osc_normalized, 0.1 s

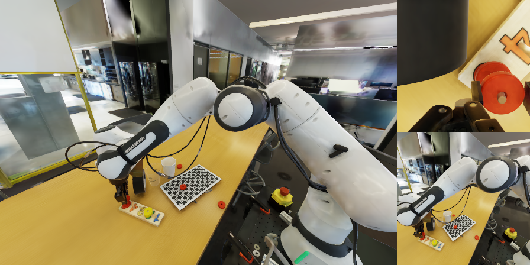R 639 348 62, -2 0 -100, -88 47 2, 36. Camera 108 450 609, 60 -67 -43, -74 -68 3

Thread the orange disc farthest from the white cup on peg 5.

[0.000, 0.001, -0.017, 0.000, 0.000, 0.000, 0.99]
